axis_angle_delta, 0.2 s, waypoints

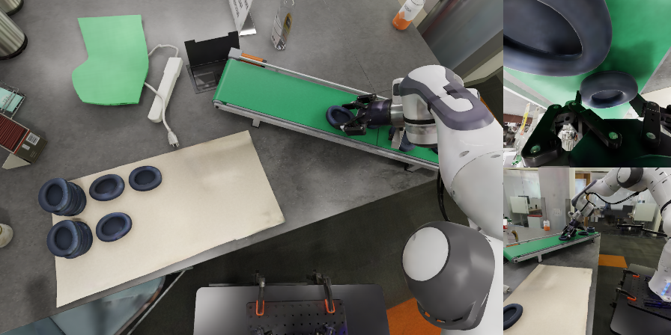R 712 -161 98, 30 59 -74, -89 45 0, 77. Camera 291 202 818, 32 -9 -94, -1 -100 9

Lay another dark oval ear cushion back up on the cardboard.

position: -2.4 1.0 6.2; rotation: -0.87 0.47 -0.13 14.5; gripper: 3.7
